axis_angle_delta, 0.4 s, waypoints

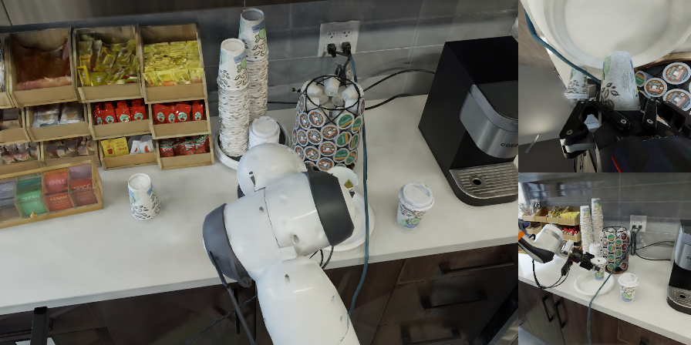R 601 -253 109, 26 -85 -46, 95 31 -3, 80. Camera -189 200 1138, 64 -18 -74, -27 -96 0

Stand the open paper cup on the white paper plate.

position: 1.4 -0.7 0.5; rotation: -0.58 -0.79 -0.18 2.7
